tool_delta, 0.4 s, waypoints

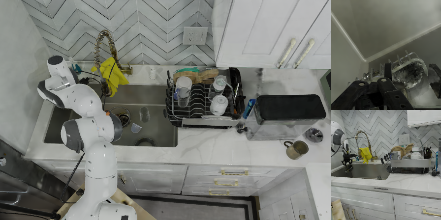R -559 1185 770, -15 99 1, -50 -7 -86, 45. Camera 1178, 0 86 51, 100 0 0

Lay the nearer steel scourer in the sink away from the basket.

R441502519498499492501
